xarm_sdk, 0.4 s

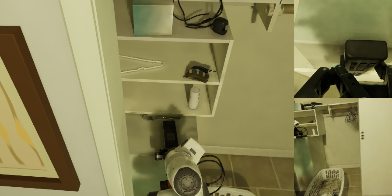R 478 -340 829, 57 -50 -65, 66 75 0, 52. Camera 116 116 1643, 54 -49 -69, -69 -73 -1
arm.set_servo_cartesian([477.7, -340.0, 829.4, -179.9, 49.4, 138.9])
arm.set_gripper_position(506)

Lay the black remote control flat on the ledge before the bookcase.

arm.set_servo_cartesian([478.3, -340.3, 829.3, -179.9, 49.3, 138.9])
arm.set_gripper_position(696)
